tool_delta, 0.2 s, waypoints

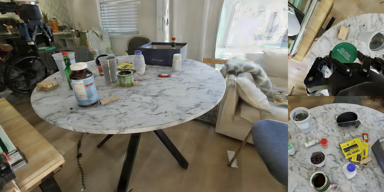R -445 92 638, 0 100 0, 3 0 100, 86. Camera 284, -2 47 88, 100 4 0

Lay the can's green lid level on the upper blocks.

R555519572501503503483
